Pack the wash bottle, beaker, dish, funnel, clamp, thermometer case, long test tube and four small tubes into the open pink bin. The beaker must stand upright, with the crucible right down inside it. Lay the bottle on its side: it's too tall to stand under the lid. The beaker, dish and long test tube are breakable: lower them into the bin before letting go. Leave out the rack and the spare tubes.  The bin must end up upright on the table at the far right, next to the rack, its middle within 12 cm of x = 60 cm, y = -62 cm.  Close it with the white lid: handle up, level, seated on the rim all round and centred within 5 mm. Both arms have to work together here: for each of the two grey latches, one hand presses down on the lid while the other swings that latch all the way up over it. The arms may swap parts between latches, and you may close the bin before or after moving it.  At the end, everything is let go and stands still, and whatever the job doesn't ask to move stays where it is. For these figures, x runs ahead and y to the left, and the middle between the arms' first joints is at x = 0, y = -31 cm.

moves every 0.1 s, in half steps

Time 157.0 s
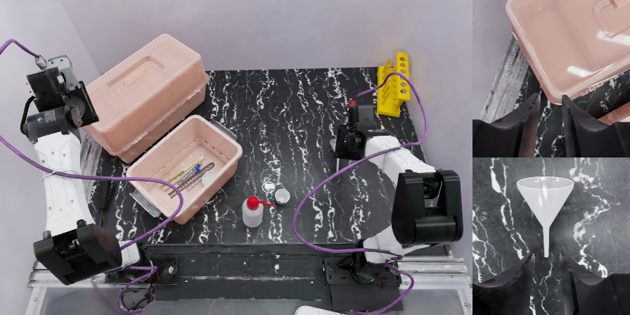C560 R577719380506585553599502486028 L396662381474559576594498534026

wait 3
R500508500
R499512502
R499518504
R499518502
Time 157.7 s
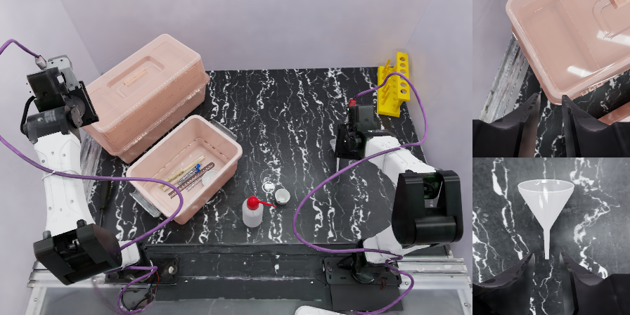C560 R577719381506584554599502486028 L396662381474559576594498534026

R499524502
R499528502
R499534504
R499532502494500500500
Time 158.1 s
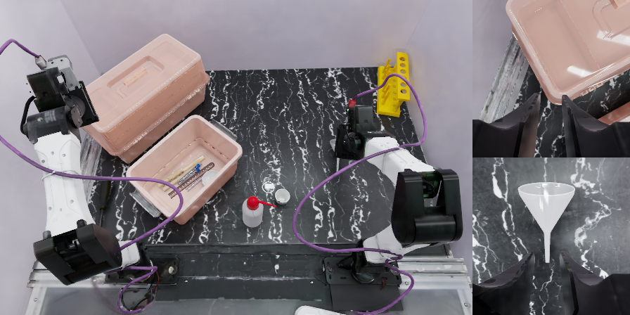C560 R577721382506583555599502486028 L396662381474559576594498534026

R499534502494500500500
R499532502494498500500
R499536502
R500532500494498500500
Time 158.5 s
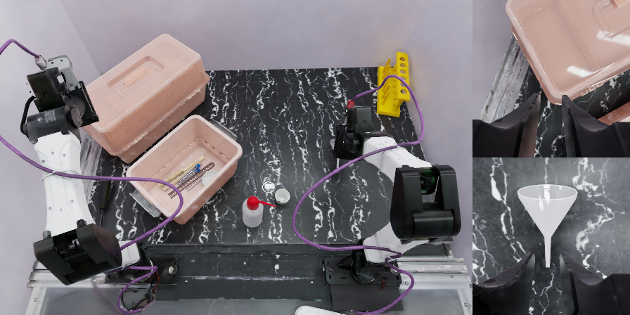C560 R577723383506584555599502487028 L396662381474559576594498534026

R500534500
R501534502
R501536502
R502534501
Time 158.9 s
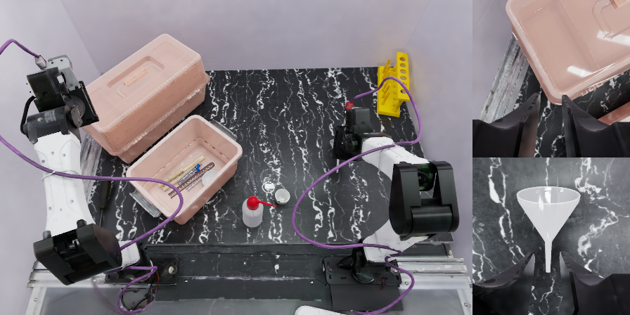C560 R577725383505584554599502487028 L396662381474559576594498534026

R502532501
R501532502
R501536502
R502534499
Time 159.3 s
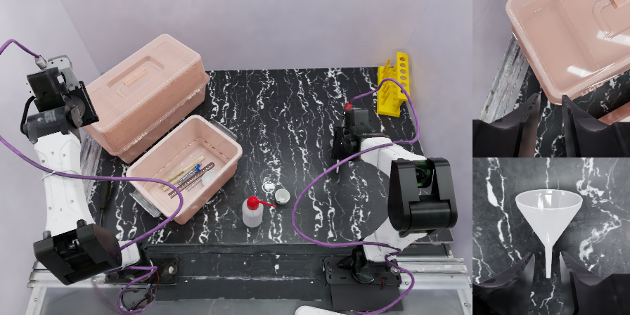C560 R577727384505584555599502487028 L396662381474559576594498534026

R502534499
R502534501
R502536501
R502534499
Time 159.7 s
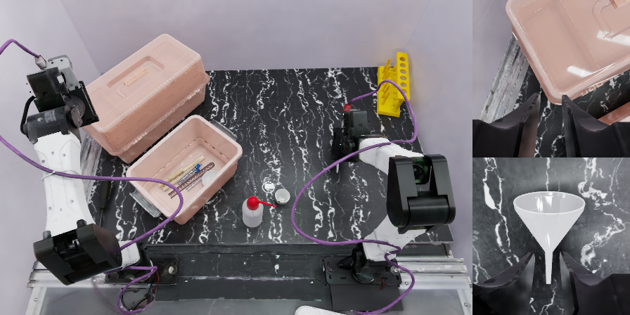C560 R577729385505584554599502487028 L396662381474559576594498534026

R503534497
R502534499
R503536497
R502540494
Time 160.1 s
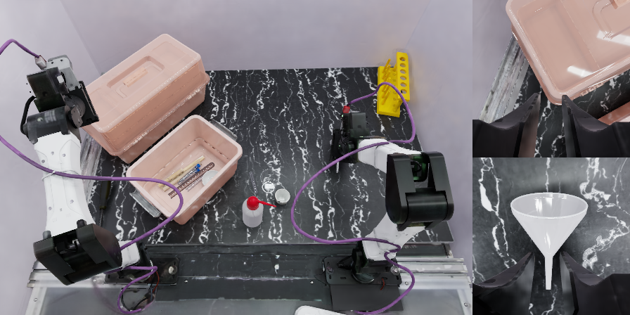C560 R577732385505584554599502487028 L396662381474559576594498534026

R502538494
R503538497
R503538497
R500500500500500500500
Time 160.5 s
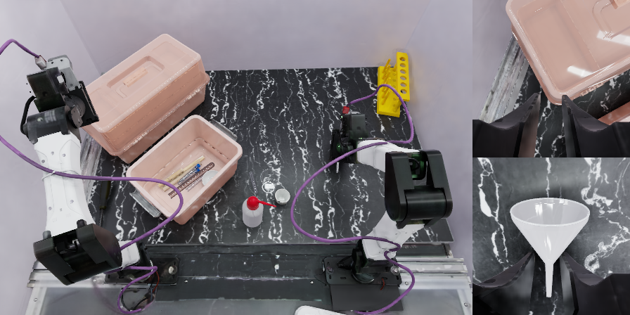C560 R577733386505582557599502487028 L396662381474559576594498534026

R500500500500500500500
hold
R501502496
R501502496498500499471
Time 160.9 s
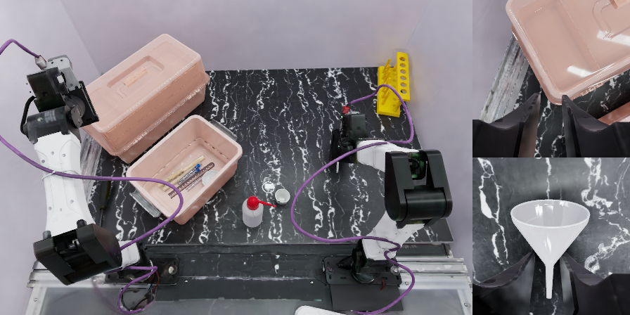C560 R577733387505582557599503487024 L396662381474559576594498534026

R501502496498500499471
R501502496498500499481
R501502496498500499482
R501502496498500499482
R501476496
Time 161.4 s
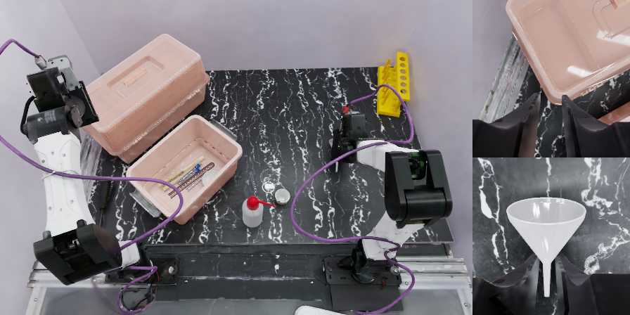C560 R577733386505582557599502487018 L396662381474559576594498534026

R501448496
R501418498
R500392508502500501484
R499388512504500501484
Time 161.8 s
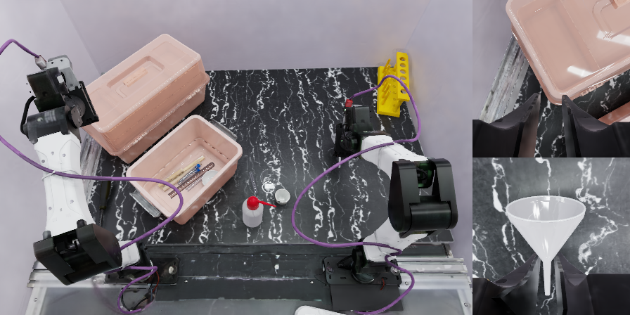C560 R577722386505582557599502488016 L396662381474559576594498534026

R499400502500500500484
R502440494
R500470492494500500490
R502490494494500500490
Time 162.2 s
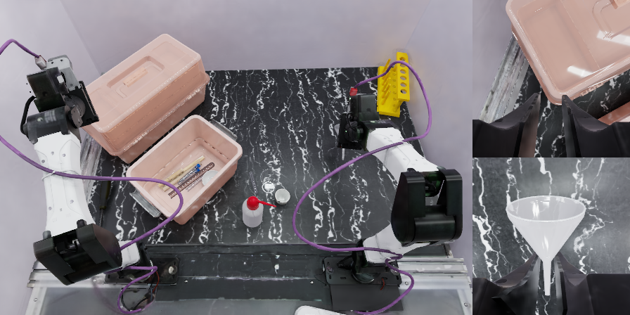C560 R577713386505582557599502488016 L396662381474559576594498534026

R501494498
R500490506
R501488511
R501488513
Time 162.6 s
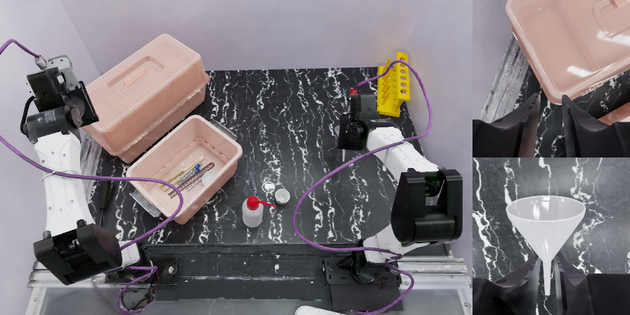C560 R577712385505583556599502488016 L396662381474559576594498534026

R499492510
R499498504
hold
R500504500
R500504500
R500504500
R500504500
R500504500
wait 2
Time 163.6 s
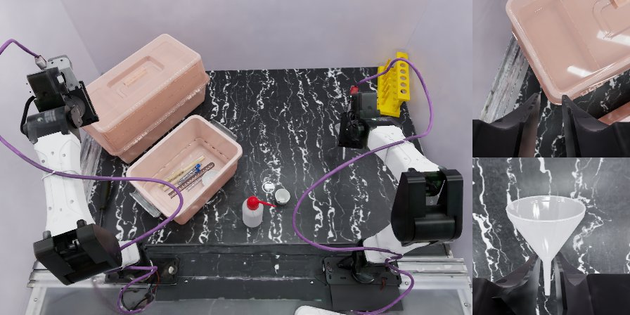C560 R577711386505582556599502488016 L396662381474559576594498534026

hold
hold
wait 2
R477480506498504499490
R453460512498506499490
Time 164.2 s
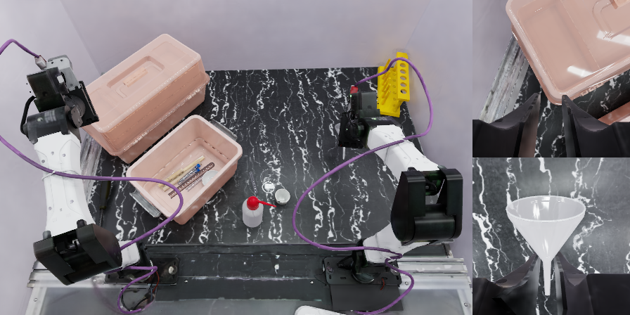C560 R576710387505583556599502487016 L396662381474559576594498534026

R415438520496510501490
R389430518494514500490
R392446507489520501490
R410464493488524499490
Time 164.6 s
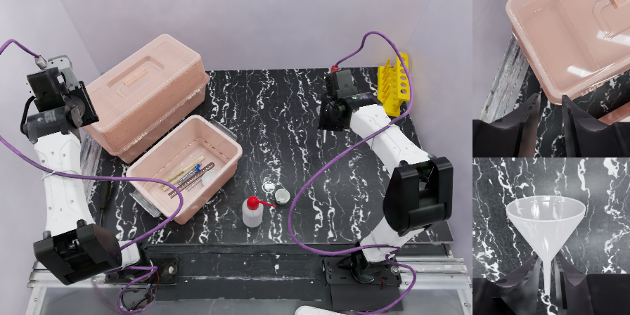C560 R559698394503582557599505487016 L396662381474559576594498534026

R430478484487526496490
R459490482489522495490
R452486486493520496490
R448484487495520496490
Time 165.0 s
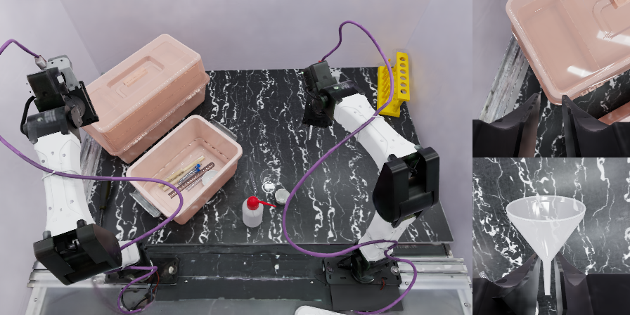C560 R549695394507584553598505480016 L396662381474559576594498534026

R433476493497520497490
R419474492497518497490
R420476488497520497490
R435482486497520497490
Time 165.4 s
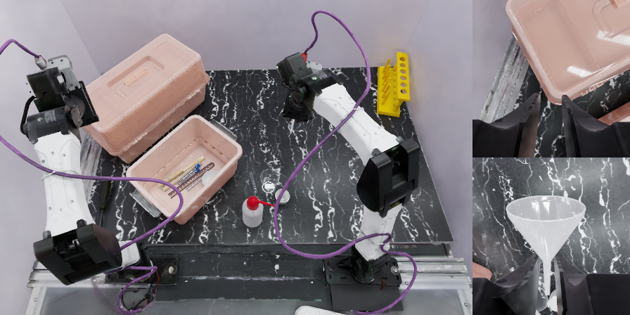C560 R534689396507584553597507476016 L396662381474559576594498534026

R437482482499522498490
R437484480499522496490
R445484480499520496490
R440486477501518496490
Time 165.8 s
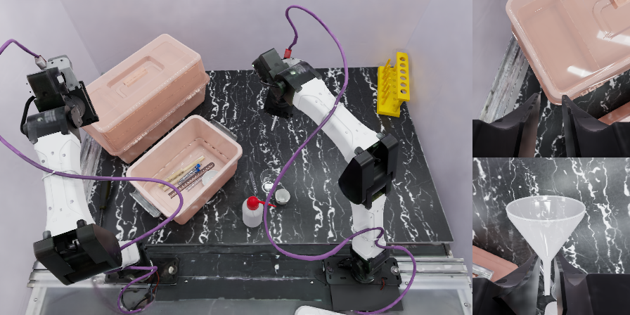C560 R522686395508584554595510470016 L396662381474559576594498534026

R441486473501518496490
R457488475501518496490
R449486473503516497490
R447488466505518497490
